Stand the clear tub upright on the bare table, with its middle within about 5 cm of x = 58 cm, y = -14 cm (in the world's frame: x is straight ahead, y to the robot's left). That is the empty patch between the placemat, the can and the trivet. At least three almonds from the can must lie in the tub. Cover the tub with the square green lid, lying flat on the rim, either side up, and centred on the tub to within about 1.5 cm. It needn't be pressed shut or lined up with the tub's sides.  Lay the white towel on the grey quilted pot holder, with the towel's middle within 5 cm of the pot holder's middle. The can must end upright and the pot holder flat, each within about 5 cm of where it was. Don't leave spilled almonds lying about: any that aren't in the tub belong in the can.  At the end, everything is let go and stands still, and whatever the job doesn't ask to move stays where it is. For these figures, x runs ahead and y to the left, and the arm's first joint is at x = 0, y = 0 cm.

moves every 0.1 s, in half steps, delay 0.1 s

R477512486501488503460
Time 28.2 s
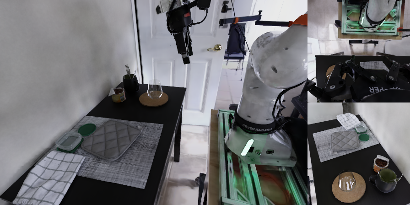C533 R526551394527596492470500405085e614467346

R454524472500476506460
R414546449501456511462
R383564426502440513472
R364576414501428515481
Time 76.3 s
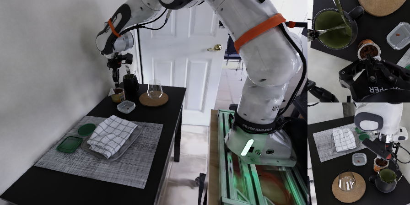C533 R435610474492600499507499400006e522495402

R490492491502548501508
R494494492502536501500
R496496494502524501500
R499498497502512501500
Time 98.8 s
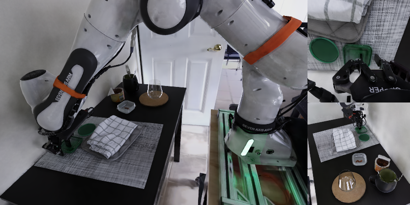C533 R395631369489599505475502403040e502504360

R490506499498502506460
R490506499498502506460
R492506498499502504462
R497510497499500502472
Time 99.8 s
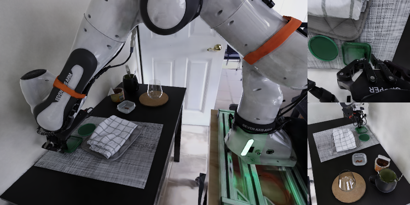C533 R393630369487599505474502403014e503503360

R583398594499514497490
R613418630499518496490
R637440648497520495490
R642456652497520497490
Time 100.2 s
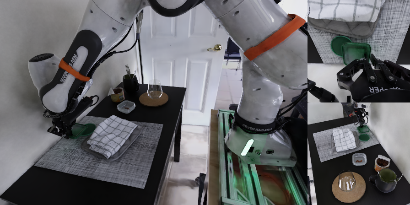C533 R399620383486599507467502406014e507495364

R641462647496518499490
R639462642496516499490
R634460636496516501490
R631458633496516501490
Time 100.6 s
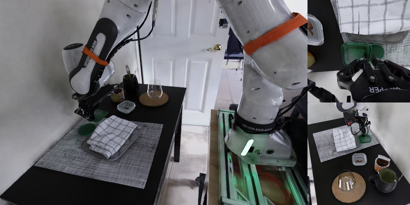C533 R416619408489599509455503411014e514487372

R627458628496514501490
R622458624496514501490
R601460596496510501490
R582464571496506501490
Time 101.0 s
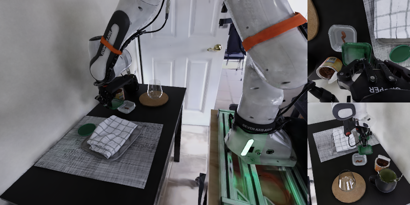C533 R432617431490599510446503416014e520483380

R553468532
R531470502
R520472485
R514474482497496503490
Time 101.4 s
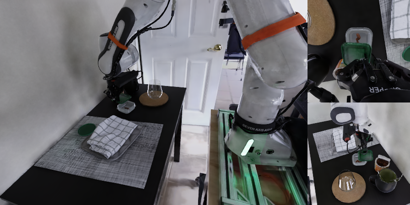C533 R439616440491599510443503418014e523481383

R514474482497496503490
R514474482497496503490
R512474483
R508478488
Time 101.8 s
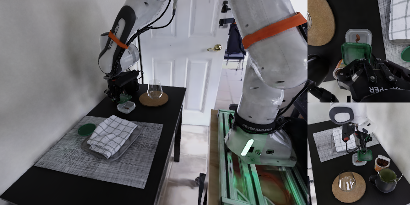C533 R440615439490599509443502418014e524480383

R506488494
R503496497
R500504500
R497506501
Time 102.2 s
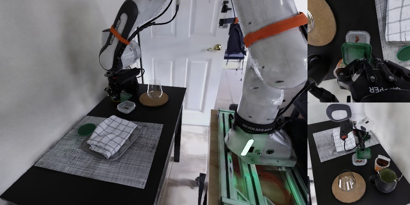C533 R441612437489599509444501417014e526477382

R497506503
R494506504
R494506504
R494506504
R494506504
R494506504
R494504504
R494504504
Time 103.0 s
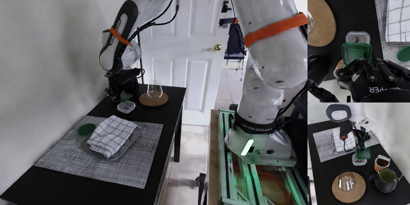C533 R441613437489599508444501417014e526478382

R495502503
hold
hold
hold
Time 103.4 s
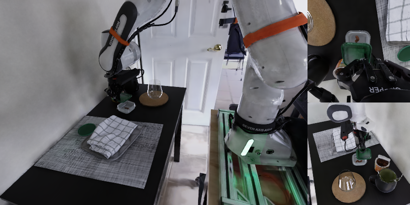C533 R441613438489599509444501417014e526478382

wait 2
R513502498500470500490
R526504498500442500490
R537506497500418500490
R546506500500408500490
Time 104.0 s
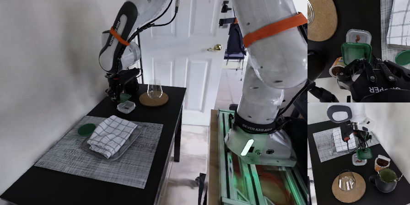C533 R441614437489599507459501409014e526478384

R551502500499404502490
R552498496501402503490
R551494491501400504490
R552492490501400504490
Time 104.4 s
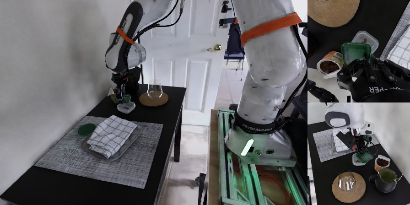C533 R447617438488599499505500400014e530478390

R552490488501398503490
R554490488501398503490
R557492487502398501490
R559492488503398499490
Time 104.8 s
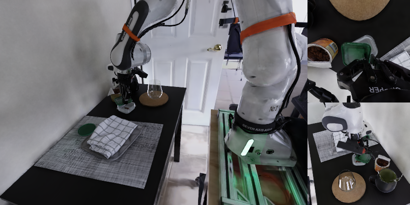C533 R451619437487599493552501415014e535478396

R552502490503420497490
R541510490503440497490
R528514490503464497490
R520518490501478498490
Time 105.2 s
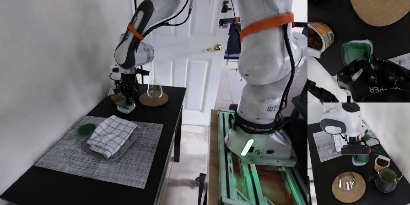C533 R456620437490599489580501440014e538478399

R513514492501488498490
R512508496503492499490
R511502499503494499490
R510500501503494499490
